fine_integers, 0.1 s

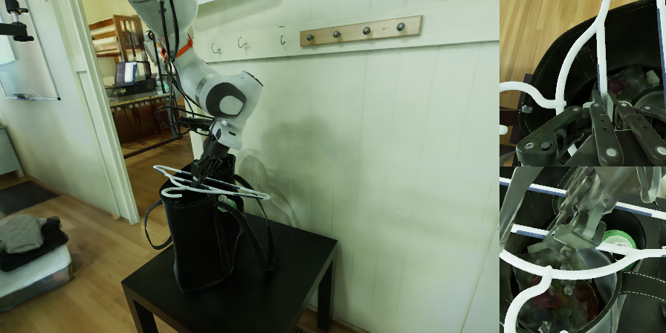R 577 154 -147, -33 45 -83, 94 19 -27, 12. Camera 80 -410 191, 75 55 -38, 56 -82 -8
57666,15357,-14658,-16945,-19215,-1700,1206

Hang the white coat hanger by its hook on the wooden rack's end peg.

57519,15548,-14755,-16937,-19464,-1881,0
